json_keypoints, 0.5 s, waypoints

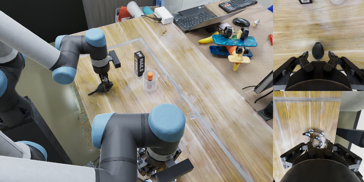R 433 -300 192, -1 0 -100, -100 0 1, 47. L 429 205 52, 1 0 -100, -6 -100 0, 77. Camera 282 -475 866, 26 56 -79, 90 -43 0
{"right": {"points": [434.1, -299.8, 312.3, 466.5, -299.8, 192.0, 399.8, -300.1, 192.5]}, "left": {"points": [428.4, 204.6, 171.7, 426.2, 156.4, 51.6, 431.9, 253.0, 51.7]}}

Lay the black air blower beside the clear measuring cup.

{"right": {"points": [433.9, -299.7, 312.2, 466.6, -299.8, 192.0, 399.8, -300.1, 192.4]}, "left": {"points": [427.0, 205.3, 147.5, 425.2, 177.4, 27.4, 428.5, 234.1, 27.6]}}
